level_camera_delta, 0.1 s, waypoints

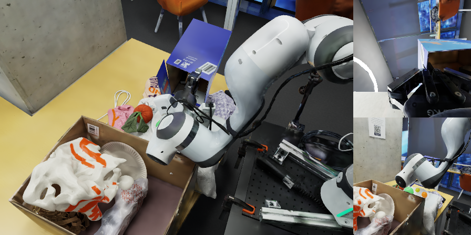R 75 595 681, 38 -15 91, -6 98 19, 7. Camera 1010, 0 78 63, 100 0 0

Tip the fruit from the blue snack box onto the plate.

R501501500501500500493
